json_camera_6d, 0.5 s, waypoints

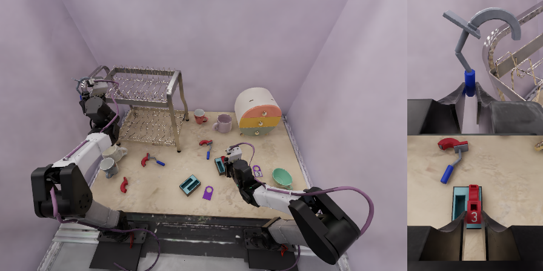R 122 144 812, -24 -44 87, 96 -22 15, 22. L -508 -144 677, -77 -58 25, 52 -35 78, 15. Camera 801, -1 -63 -78
{"right": {"position": [0.122, 0.144, 0.812], "rotation": [-0.130, -0.871, -0.473, 0.963, -0.224, 0.149], "gripper": 0.022}, "left": {"position": [-0.508, -0.144, 0.677], "rotation": [0.366, -0.731, -0.575, 0.521, -0.351, 0.778], "gripper": 0.015}}

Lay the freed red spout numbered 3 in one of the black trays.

{"right": {"position": [0.126, 0.158, 0.824], "rotation": [-0.138, -0.872, -0.470, 0.963, -0.229, 0.142], "gripper": 0.011}, "left": {"position": [-0.508, -0.144, 0.677], "rotation": [0.364, -0.734, -0.573, 0.531, -0.343, 0.775], "gripper": 0.000}}
